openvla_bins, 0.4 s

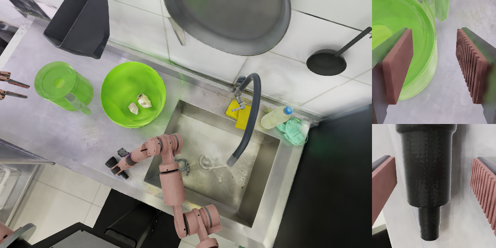R -278 176 868, -55 33 77, 59 -50 64, 51. L -585 -118 738, 61 20 77, -5 98 -22, 31. Camera 1175, 0 -21 -98

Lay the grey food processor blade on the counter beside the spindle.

193 125 115 149 146 80 172 128 128 128 128 128 128 102
